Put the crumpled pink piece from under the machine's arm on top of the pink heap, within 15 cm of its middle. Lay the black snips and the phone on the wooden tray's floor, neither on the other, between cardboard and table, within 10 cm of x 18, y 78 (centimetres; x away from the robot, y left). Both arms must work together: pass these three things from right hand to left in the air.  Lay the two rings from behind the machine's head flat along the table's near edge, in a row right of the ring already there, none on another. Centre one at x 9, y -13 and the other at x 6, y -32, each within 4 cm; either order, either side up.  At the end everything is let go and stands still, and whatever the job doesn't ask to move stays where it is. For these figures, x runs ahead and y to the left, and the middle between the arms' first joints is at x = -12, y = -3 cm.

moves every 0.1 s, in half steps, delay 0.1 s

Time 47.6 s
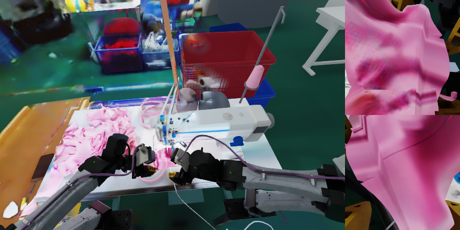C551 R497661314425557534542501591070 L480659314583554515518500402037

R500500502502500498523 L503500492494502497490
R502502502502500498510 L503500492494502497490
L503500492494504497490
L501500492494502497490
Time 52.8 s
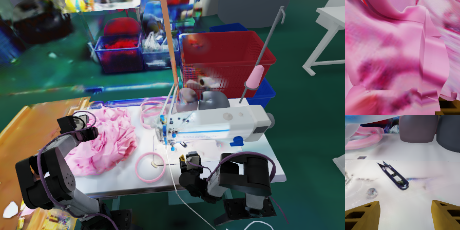C551 R516687339488521597599498513047 L384680369490574567598495521037

L473502523505490511490
L473498521505490511490
L476496517505490511490
L476494515503490510490
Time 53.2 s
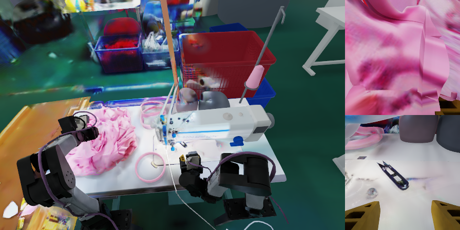C551 R516687339488521597599498513047 L383681370490573567598495521037

L476496515503490510490
L476496513503490510490
L479496512503492508490
L483492510503494506490
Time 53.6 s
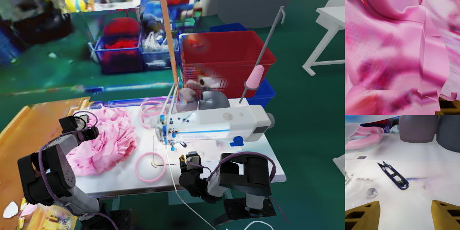C551 R516687339488521597599498513047 L382682371487573567597497523037

L489490509504496504490
L493492507
L497492506
L500494504
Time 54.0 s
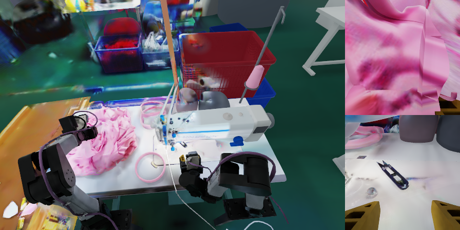C551 R516687339488522597599498513047 L381681372484572568597498525037

hold
hold
hold
hold
R500514514496496500493 L502500498498500500532
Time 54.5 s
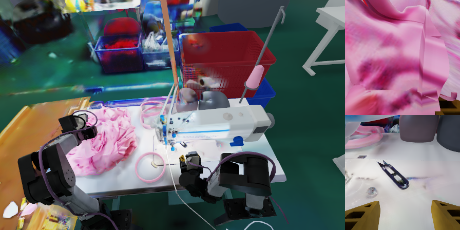C551 R516687339487522597599498514045 L381681372484572568597499525038

R497526528494492499493 L502500500498500500532
R496534536492490499500 L500502498498500500528
R492538535492488499500 L500504496
R487534527494486501500 L506480481498502500500
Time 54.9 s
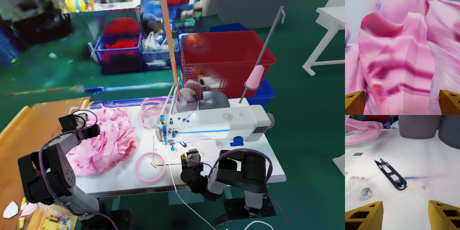C551 R517691343486526595599498516040 L381680373484571569597499525068

R485526523496488502500 L510454469
R486520519498490502500 L513434459498504500500
R488518521498492502500 L517408454500510500500
R487516523500492502500 L519402452502516502500
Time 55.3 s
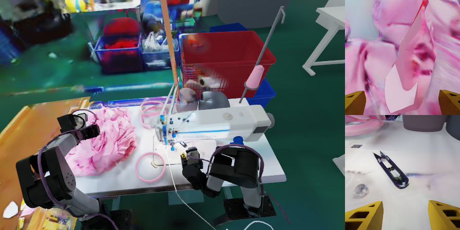C551 R517695346481530594598497520040 L382672369484572568597499524068

R487516523500494502500 L524414450500520500500
R486510519502494504500 L525446459498518498500
R482504518502496504500 L529460461496522496500
R482502518503496506500 L528468465496522496500
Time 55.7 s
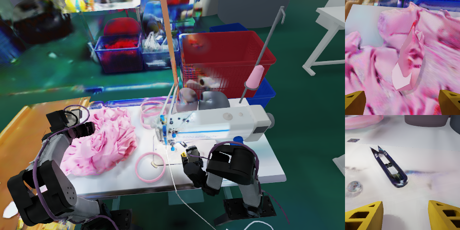C551 R517697348480531593597497522040 L383664365487571569598499519068

R484502520503498506500 L526462467498522498500
R484504518 L525454471502520498500
R484504516 L525456475502520500500
R484504516 L523462476502518498500
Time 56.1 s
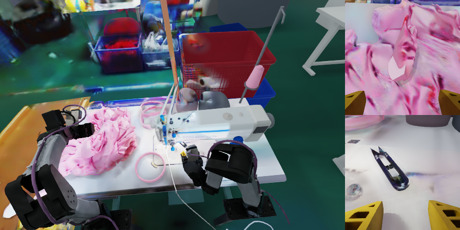C551 R516697349479531593597498522040 L385660362491573568599499513068

R486504517502498502500 L521466476502516498500
R488506515 L521468476502516498500
R488506515 L521466476504516498500
R488506513 L518466480504514498500
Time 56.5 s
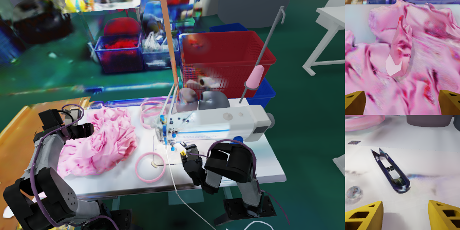C551 R516697350479531593597499523040 L387658360495573568600499509068

R488506513 L516470484504512498500
R489506511 L514474485504510498500
R489506511 L513478487504508498500
R491508509 L513480487506508501500
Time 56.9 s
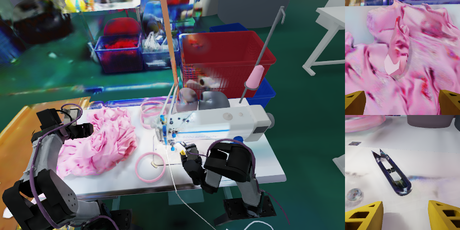C551 R515697351478530593597499523040 L387657360496574568600498508068

R495508508 L512478487506508501500
R498508504 L512478487506508501500
R500508502 L511484489504506498500
R500510502 L509496493
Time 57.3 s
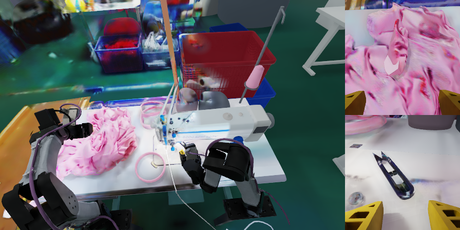C551 R515697351478529593597499523040 L388653359497571570600499505068

R500510502 L506504497
R500510500 L502508498
R500510500 L500508498
R502510498 L498506498
